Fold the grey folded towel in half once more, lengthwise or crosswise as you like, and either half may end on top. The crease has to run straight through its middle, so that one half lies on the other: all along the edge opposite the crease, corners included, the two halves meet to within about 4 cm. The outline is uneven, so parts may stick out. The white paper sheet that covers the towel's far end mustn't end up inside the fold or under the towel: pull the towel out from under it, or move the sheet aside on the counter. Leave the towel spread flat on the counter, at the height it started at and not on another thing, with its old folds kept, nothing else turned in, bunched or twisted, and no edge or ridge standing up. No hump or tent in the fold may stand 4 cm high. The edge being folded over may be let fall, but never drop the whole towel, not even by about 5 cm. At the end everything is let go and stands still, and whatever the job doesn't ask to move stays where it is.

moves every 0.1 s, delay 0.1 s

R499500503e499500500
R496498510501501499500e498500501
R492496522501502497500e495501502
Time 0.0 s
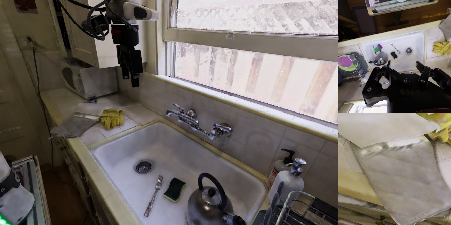C528 R471542376500600500450500586081e367462317

R485494537502503495500e491501503
R478491552504505493500e486502504
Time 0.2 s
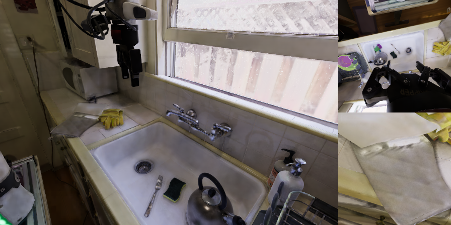C528 R470541378501600500450501586081e366462317

R470490563506507491500e481504504
R461489570507508490500e476505503
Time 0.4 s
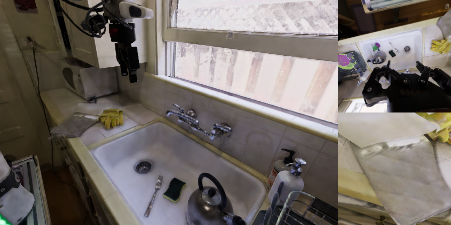C528 R467540387504600501451501587081e365462318

R451491574508509489500e471507503
R441493576509511489500e466509502
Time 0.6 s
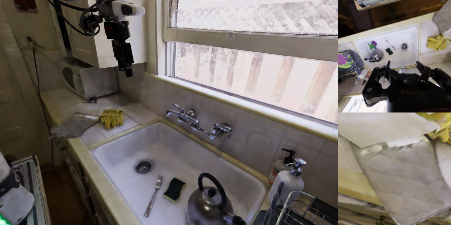C528 R461539398509600504453501589081e363462319

R432498577510512489500e463511502
R424503575511513489500e459513502
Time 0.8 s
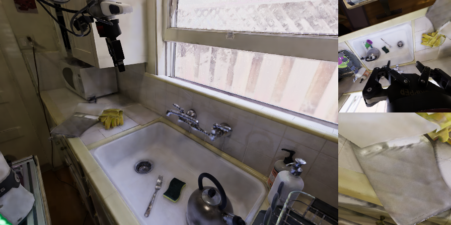C528 R452538411514599507457499590081e359463320

R417509571512513489500e457516502
R412517564512514490500e454518501
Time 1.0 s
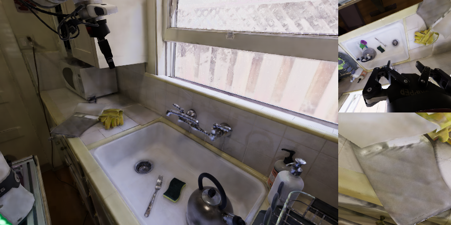C528 R440539424519598512461497592081e355464321

R409525556513515491500e453521501
R408533547513516492500e451524500
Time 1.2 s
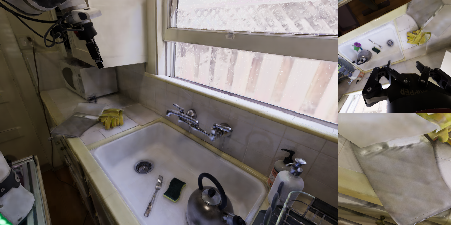C528 R424541435523596516466493594081e349466321

R409541538513516493500e451527499
R412549529514516494500e451529498
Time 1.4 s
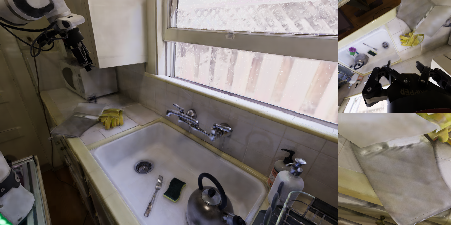C528 R408547444527594520471488595081e344469321

R417556520514517494500e452532497
R423562510513517495500e453534495
